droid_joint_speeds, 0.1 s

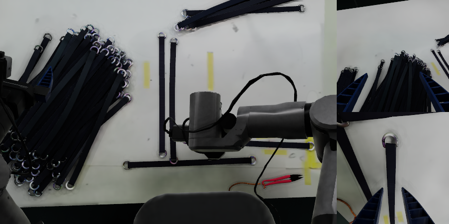R joints -67 -35 90 -97 120 -78 90, 275 -135 25, -1 -18 -98, 100 -9 1, 36. L joints -6 14 33 -126 -137 -83 -63, 431 321 250, 78 -22 -59, -25 -97 2, 102. Camera 144 8 1172, 18 -1 -98, -4 -100 0

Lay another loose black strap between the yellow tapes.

[-0.16, 0.02, 0.19, -0.01, -0.15, 0.13, 0.12, 0.64, 0.00, 0.00, 0.00, 0.00, 0.00, 0.00, 0.00, 0.00]
